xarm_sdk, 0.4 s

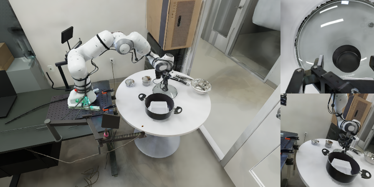R 700 87 63, -3 -1 -100, 24 97 -2, 82. Camera 214 -983 1022, 17 72 -67, 97 -22 0
arm.set_servo_cartesian([700.2, 86.9, 62.7, -179.0, -1.5, 166.0])
arm.set_gripper_position(846)

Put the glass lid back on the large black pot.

arm.set_servo_cartesian([709.7, 87.8, 43.8, -180.0, -0.1, 166.0])
arm.set_gripper_position(850)
